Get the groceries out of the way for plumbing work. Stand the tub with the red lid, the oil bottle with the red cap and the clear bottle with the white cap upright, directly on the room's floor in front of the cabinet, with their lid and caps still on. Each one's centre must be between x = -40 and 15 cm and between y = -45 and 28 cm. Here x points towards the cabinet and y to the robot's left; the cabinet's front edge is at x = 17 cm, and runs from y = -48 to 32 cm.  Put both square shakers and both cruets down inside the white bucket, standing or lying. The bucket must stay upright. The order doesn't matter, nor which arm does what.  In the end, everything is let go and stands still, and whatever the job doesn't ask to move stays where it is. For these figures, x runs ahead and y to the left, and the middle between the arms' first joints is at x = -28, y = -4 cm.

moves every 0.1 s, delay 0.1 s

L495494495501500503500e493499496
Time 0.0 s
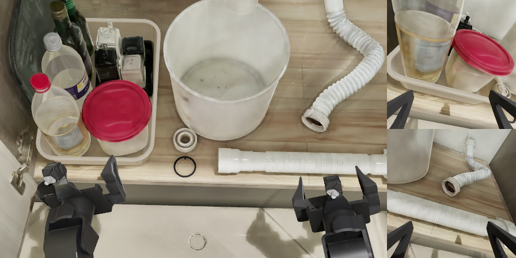C566 R566737334500536593595472511099e585732214 L453735339504536593595470508099e447736218

L486478486503500510500e475496488
L476460471506500519500e453490476
L479447462508503522500e441483470
L491446463508505519500e447481473
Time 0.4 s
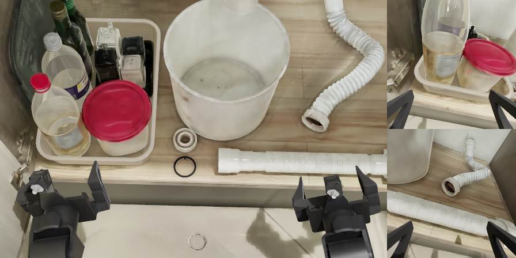C566 R566737334500536593595472511099e585732214 L445726332496532595599487509099e437734214

L502458474507505512500e465485483
L507479488504503504500e486493492
L506494496
L505500499
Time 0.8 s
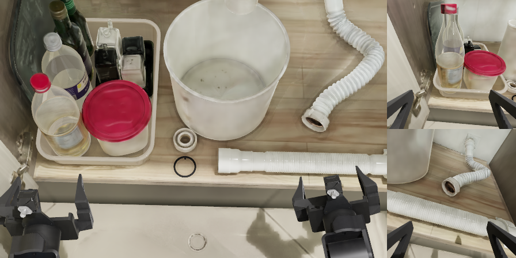C566 R566737334500536593595472511099e585732214 L443713324495524597600502505099e424729208

L504500499
L504500499
L504500499
L504500499
L503500499
hold
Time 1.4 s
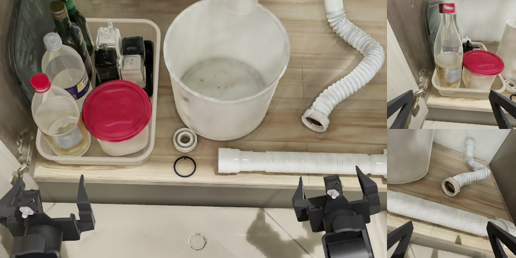C566 R566737334500536593595472511099e585732214 L443714324496525597600501504099e424729209

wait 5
L499490508499501500490
L499481516499501500491
L498464527501501500480
L497455533501502500485
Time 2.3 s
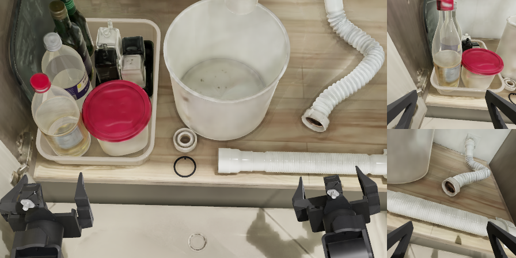C566 R566737334500536593595472511099e585732214 L444712326496529595600501504086e424729214

L495455536501499500480
L493459537501496501490
L496475531501495501493
L496492523500495500500
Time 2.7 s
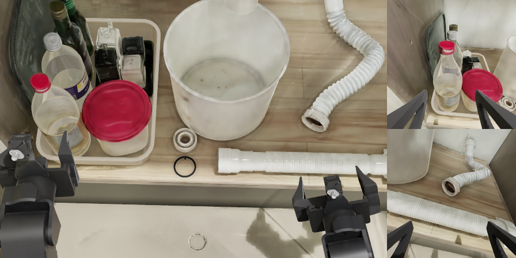C566 R566737334500536593595472511099e585732214 L443696338494529596600500506062e423730234

L498502515499496499500
L497502513499496500500
L497498513500497500500
L498497513500497500500
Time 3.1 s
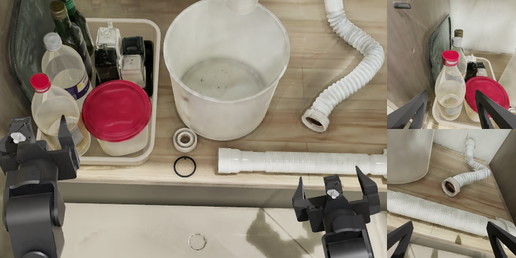C566 R566737334500536593595472511099e585732214 L442695343488529595599500512062e426730241

L497499512499496500500
L498498512499497500500
L499498510
L498499507
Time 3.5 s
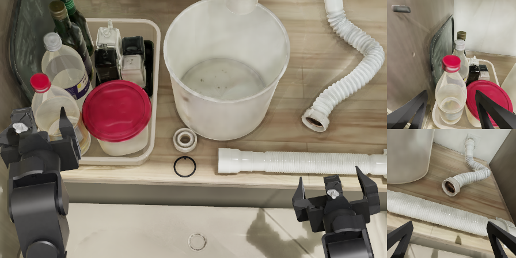C566 R566737334500536593595472511099e585732214 L442695346485530594599500516062e428730244

L499500505
L498500504
L499500504
L498500504
L499499504
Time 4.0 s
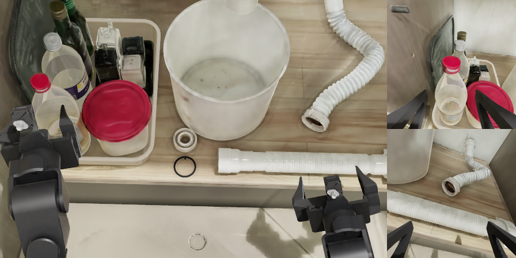C566 R566737334500536593595472511099e585732214 L442695346484530594599500516062e429730245

L499499502
hold
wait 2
L498503509
L497505517
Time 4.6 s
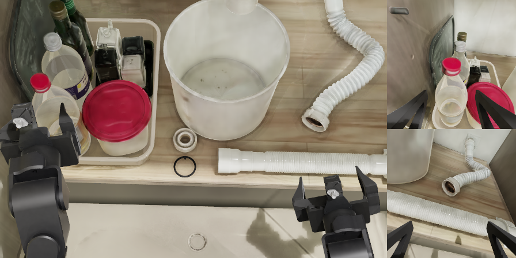C566 R566737334500536593595472511099e585732214 L442695347484530594599501517062e429730246

L497507520
L497507517
L499507514
L499505509
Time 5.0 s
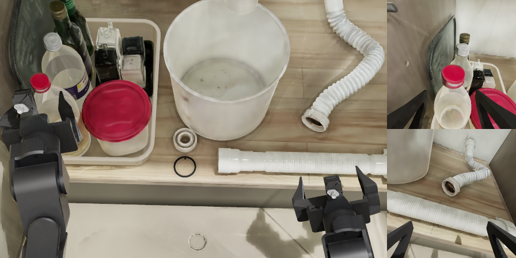C566 R566737334500536593595472511099e585732214 L440697354483530594598501518062e429729250

L500503508
L500503507
L500503508
L500503508
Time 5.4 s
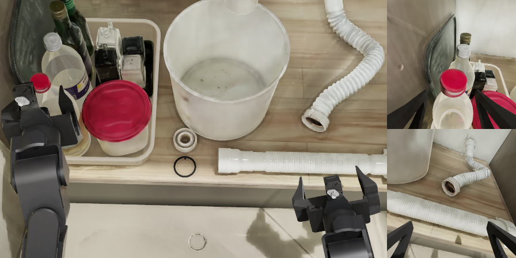C566 R566737334500536593595472511099e585732214 L439698357483530594598501518062e429728251

L500503508
L500502506
L500502503500501499460
L501501501500501499460
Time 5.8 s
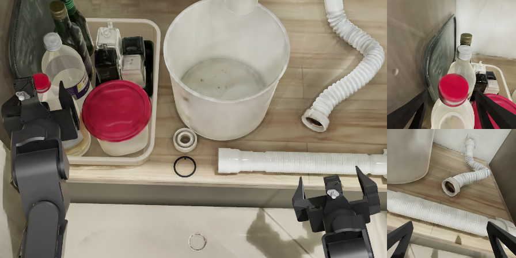C566 R566737334500536593595472511099e585732214 L439699359483530594598501518055e429728253

L500501501500500499460
L500500500500500499470
L501500500500500499470
L501500500500501499470
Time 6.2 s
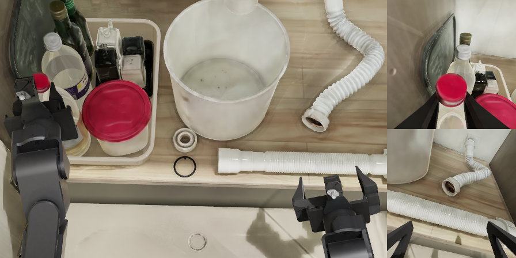C566 R566737334500536593595472511099e585732214 L439699360483530594598501517030e429728253

hold
hold
hold
hold
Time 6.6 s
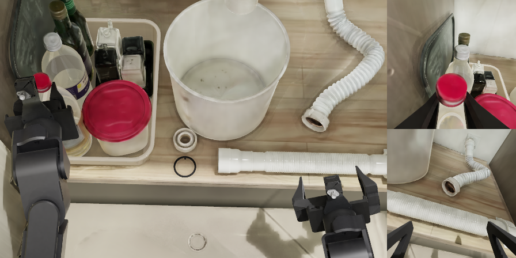C566 R566737334500536593595472511099e585732215 L440699360484530594599500516030e429728253

R495495501499496502500 L500488500
R491491503497493503500 L500475499
R491484505497491503500 L499462498
R489473509499490504500 L500451496505500501490
R488471510500490504500 L499446495506500502490
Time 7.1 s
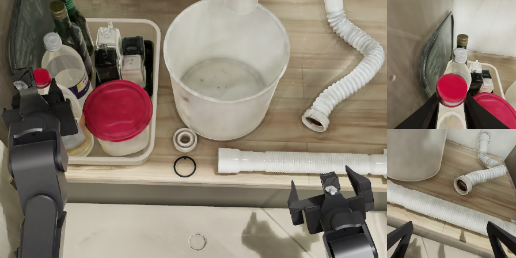C566 R561737334488543590595480523099e588731217 L441694360486535592599499516030e429726257

R492480506501493502500 L499460496505500502490
R493482505500493502500 L503474483506503502490
R488482504498490504500 L509485470504506502490
R487475509499489504500 L512487460504508501490
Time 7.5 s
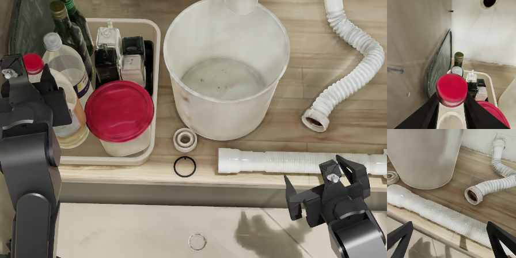C566 R556731335474545586593487535099e591730222 L442681357488530594599499513030e428724262

R494481508500494502500 L507491473503505501490
R488486505500494501500 L507493473504505501490
R476489502498491503500 L509496468504507501490
R468484504498489505500 L510497459504508502490
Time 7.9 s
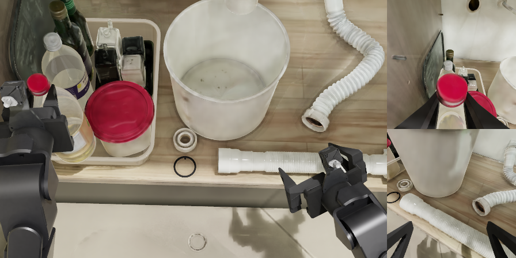C566 R551725337462545581589493545099e594729229 L446679346497528596600498504030e425726255

R479485506499493503500 L506496471503504502490
R476493503499495502500 L504498473503504502490
R465498500498495503500 L506505469503506501490
R455497500498494505500 L506510462502507502490
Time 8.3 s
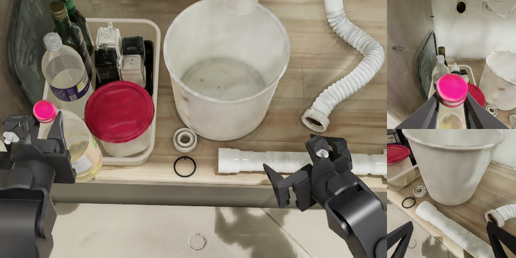C566 R542721338453545576584496554099e593728235 L450680336506524597600498495030e422727245

R468496502500495503500 L503507472501504502490
R472501501 L498512483501501502490
R468505499499500500500 L494523489500501501490
R456503497499498503500 L492538488495501501490
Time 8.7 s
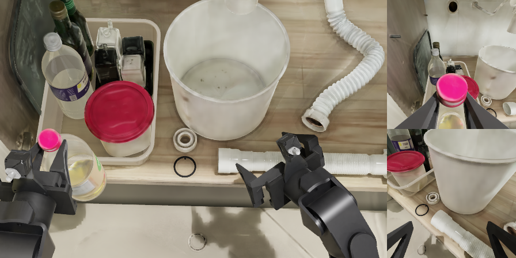C566 R530720339449544574582498557099e586730238 L451684327511522597599499489030e419728232

R465502497500498503500 L491530492495499502490
R471505498 L492528497497499502490
R468507498 L492531497498500502490
R456506495 L489543495494500502490
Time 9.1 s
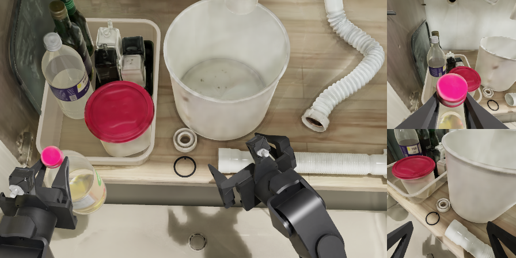C566 R518720338449542575582499557099e577733240 L450695325512524596599499488030e418728221

R465505496 L490534496495499501490
R469507497500498501500 L492530498497500501490
R468509498 L495532498498501501490
R458509496 L494543496495501502490
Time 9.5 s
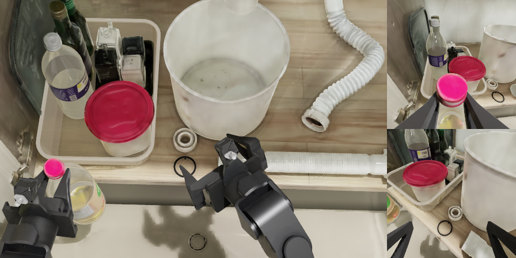C566 R506721338448541575582498558099e568734241 L448706325513527596599499487030e417726213

R465506496e486499508 L494534497496501502490
R469510500e491498511 L496532497497502502490
R470516505500499499500 L498535498498503501490
R465517510 L497544497496503501490
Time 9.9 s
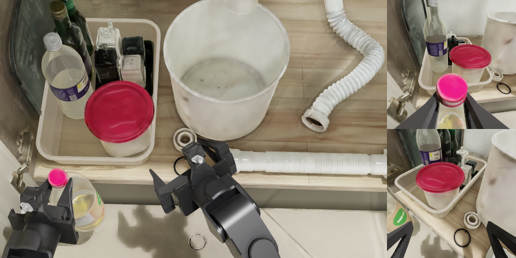C566 R493724338447540575582500558099e561734243 L447718325514528595599500485030e416725208

R469512505 L497535496496502501490
R475515511e496493522 L497532496497502501490
R481521520e502491528 L499534497498503502490
R480529524499498497500 L499544497496504502490
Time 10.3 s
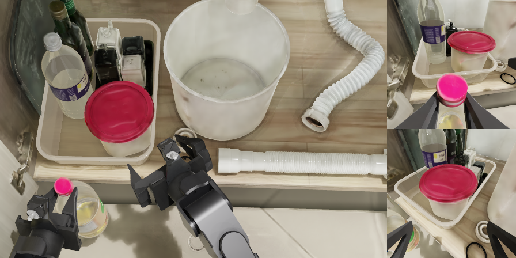C566 R483727342446538575582502558099e556733248 L447730325517529594598500482030e415724206

R488526516498500497500 L498536496496502502490
R492517505497500498500 L496532496497502502490
R493504500e505496511 L499527496499503501490
R495500500e509495513 L498529496497502502490
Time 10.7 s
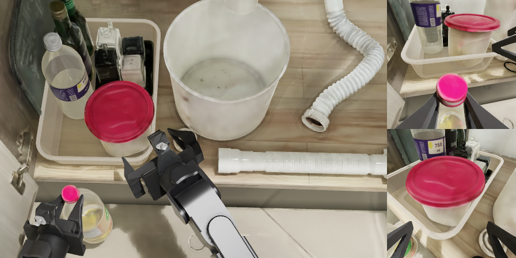C566 R480735347447541575582502557099e556731255 L447741325521530593598499478030e415724206

R498501501502498498500 L496526496497501502490
R504504503 L498519497498502502490
R502505501 L498515498
R501503501 L498510498
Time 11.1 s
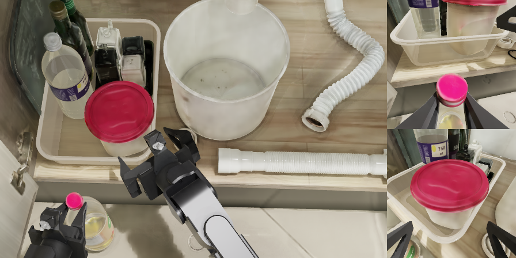C566 R478734347446540574581501558099e558730257 L447750324522533592597498477030e415724206

Re510496510 L498509498
Re511495511 L498508498
L499509498
L499509499
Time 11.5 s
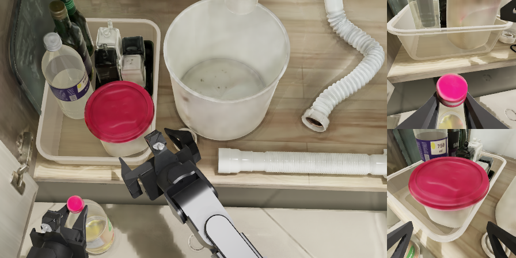C566 R479735348447541574581500558099e560729259 L447753324522533592597499477030e415724206

L500509499
L500505500
Re505497505
Re504497505
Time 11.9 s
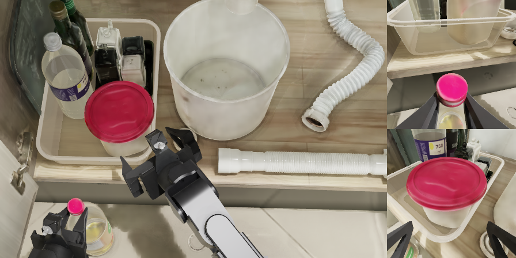C566 R479735348447540575582501558099e560728260 L446756323522534591597499477030e415724206

hold
R504499502
R503500501
R502499501
